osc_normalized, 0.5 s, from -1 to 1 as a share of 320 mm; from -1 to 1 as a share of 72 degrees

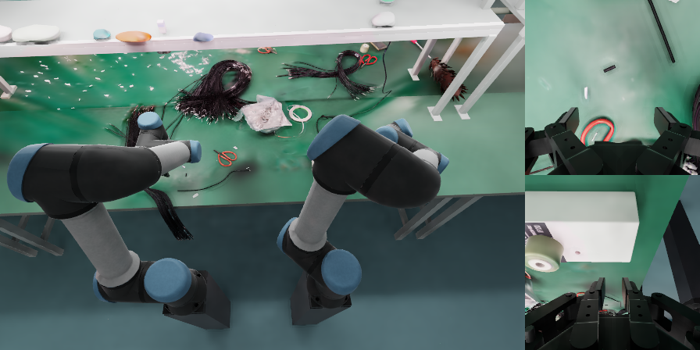R 435 -316 131, 3 71 -70, -100 3 0, 21. L 505 349 54, 0 0 -100, -91 41 0, 85. Camera -182 -23 1049, 53 -1 -85, -4 -100 -1

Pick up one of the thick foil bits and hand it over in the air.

[0.000, 0.000, 0.000, 0.000, 0.000, 0.000, 0.51, 0.065, -0.033, -0.027, 0.000, 0.000, 0.000, -0.91]
